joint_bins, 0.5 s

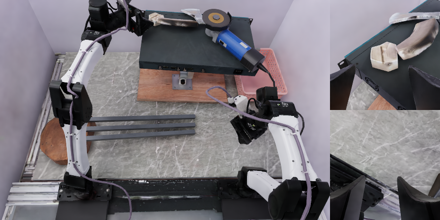R joints -4 58 52 -70 -12 -39, 166 -303 149, 26 20 -95, 59 -81 -1, 49. L joints -11 122 120 1 43 1, 573 77 369, 59 -81 -1, -81 -58 -1, 82. Camera -210 21 958, 52 -2 -85, -2 -100 2

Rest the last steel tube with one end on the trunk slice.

128 128 128 128 128 128 139 127 168 200 85 137 136 209
